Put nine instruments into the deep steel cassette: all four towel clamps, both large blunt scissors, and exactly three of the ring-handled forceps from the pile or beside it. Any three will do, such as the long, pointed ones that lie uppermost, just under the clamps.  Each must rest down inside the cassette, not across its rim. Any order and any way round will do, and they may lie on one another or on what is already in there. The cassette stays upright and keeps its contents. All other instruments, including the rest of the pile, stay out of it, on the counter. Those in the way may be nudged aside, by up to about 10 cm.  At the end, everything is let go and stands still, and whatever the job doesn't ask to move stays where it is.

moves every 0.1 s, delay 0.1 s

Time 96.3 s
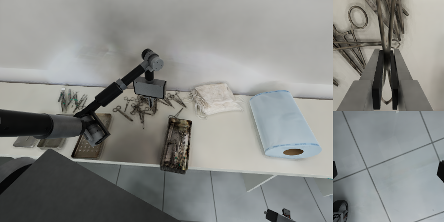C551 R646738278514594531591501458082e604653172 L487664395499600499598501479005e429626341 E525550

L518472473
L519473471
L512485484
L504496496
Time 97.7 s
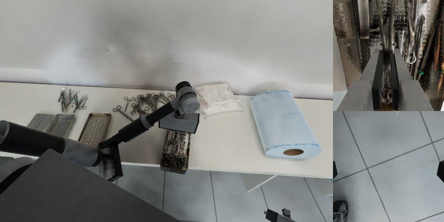C551 R646738278514594531591501458082e604653172 L520663343499600500599501484005e453638315 E525550

L503500494
hold
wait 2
L500506500
L500512500
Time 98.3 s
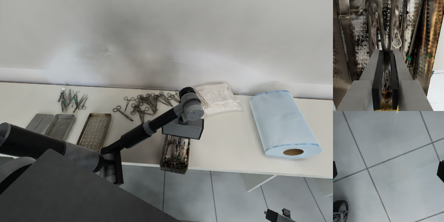C551 R646738278514594531591501458082e604653172 L523663338500600500599500484005e455639311 E525550

L499514500
L499514500e486500512
L500511500e486498516
L499511501
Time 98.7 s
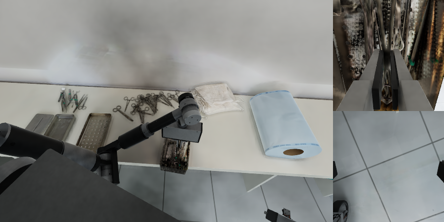C551 R646738278514594531591501458082e604653172 L522669338500600499599500485005e452640312 E525550

L499513500
L499514500
L499514500e490500508
L499511500e490498510
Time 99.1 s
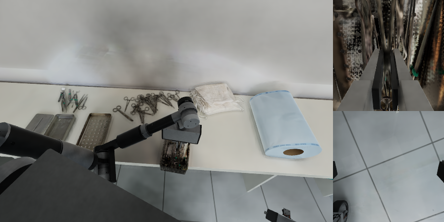C551 R646738278514594531591501458082e604653172 L523674338500600500599500484005e449641314 E525550

L498505500501500501514
L500501501501500500513
hold
hold
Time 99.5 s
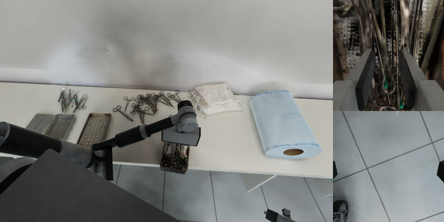C551 R646738278514594531591501458082e604653172 L522677338500600500599500484019e446641316 E525550

hold
hold
L500486500
L500472499
L501471500500500500527
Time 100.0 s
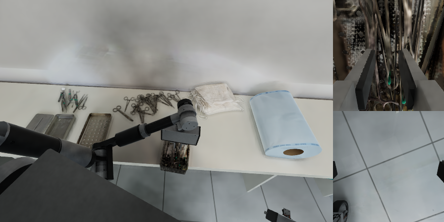C551 R646738278514594531591501458082e604653172 L522673338499600501599501484019e447640317 E525550

L501476501500500500527e507490513
L498479505501494500506e503491513
L494481511502489501500
L490482514501487501500
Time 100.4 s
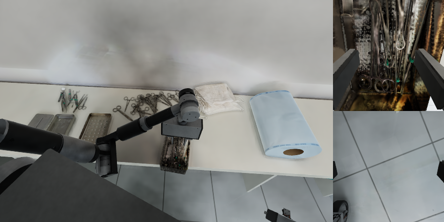C551 R646738278514594531591501458082e604653172 L521663339498600501599502490046e450637320 E525550

L487482517501487500500
L493489510501493500500e498495508
L499497503e497497507
L500500501
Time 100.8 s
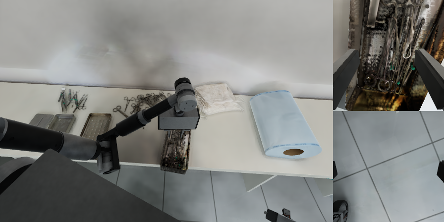C551 R646738278514594531591501458082e604653172 L518657344498600502600502504046e451635322 E525550

hold
hold
L498501509500495500500e499500501
L489506532502480500500e495500502
L475512558504464501500e491500504
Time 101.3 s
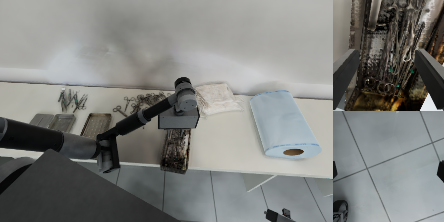C551 R646738278514594531591501458082e604653172 L517658348498600503599502512046e450635323 E525550

L459517576504452503500e488499506
L444520582505446503500e488499507
L433521577505446504500e487499506
L430521562504451505500e488499505
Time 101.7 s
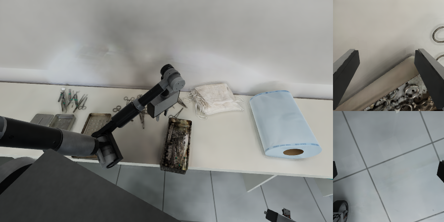C551 R646738278514594531591501458082e604653172 L497666379490599506566502575046e445635325 E525550

L440517544503462504500e491499504
L462511525502477502500e494500502
L485504509501492501500e498500501
L498501501
